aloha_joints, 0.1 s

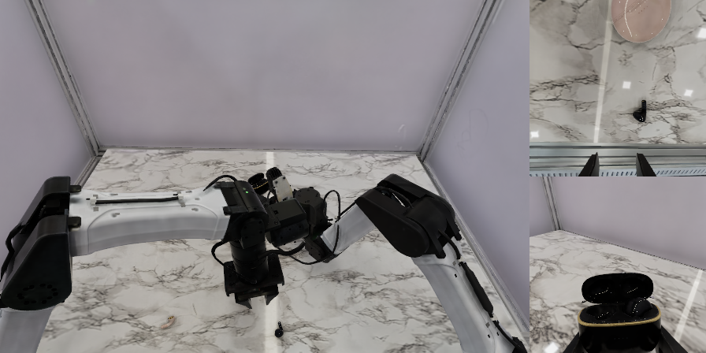R joints 41 140 72 63 1 -1, 469 -10 71, 78 62 -8, 63 -78 3, 52. L joints -67 122 105 -69 8 -77, 145 -2 94, -9 -11 -99, 17 -98 9, 30. Camera -158 -6 673, 75 -1 -66, 0 -100 2
[-1.170, 2.123, 1.826, -1.210, 0.141, -1.342, 0.32, 0.710, 2.439, 1.249, 1.104, 0.026, -0.020, 0.56]

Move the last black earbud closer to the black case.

[-1.297, 2.313, 2.017, -1.297, 0.022, -1.153, 0.33, 0.705, 2.459, 1.279, 1.102, -0.011, -0.025, 0.44]
